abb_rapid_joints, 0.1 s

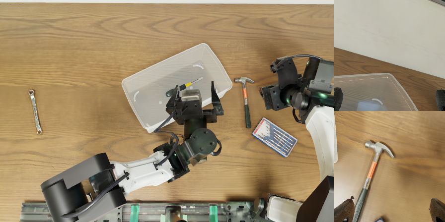R joints -13 83 54 -30 -15 -31, 355 -292 140, 54 13 -83, 34 -94 8, 71. L joints -64 100 46 50 -61 -23, 319 -50 225, 100 -3 -4, -2 -95 30, 90. Camera 30 25 903, 31 0 -95, 1 -100 0
T_ROB_R: MoveAbsJ [-13.0,82.6,54.3,-30.1,-14.8,-30.9], vmax, fine, tool0;
T_ROB_R: g_MoveTo 70.6;
T_ROB_L: MoveAbsJ [-63.9,100.1,45.6,49.6,-61.3,-23.2], vmax, fine, tool0;
T_ROB_L: g_MoveTo 89.8;

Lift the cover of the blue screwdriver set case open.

T_ROB_R: MoveAbsJ [-22.5,79.8,48.7,-32.1,-28.5,-46.2], vmax, fine, tool0;
T_ROB_R: g_MoveTo 73.2;
T_ROB_L: g_MoveTo 90.0;
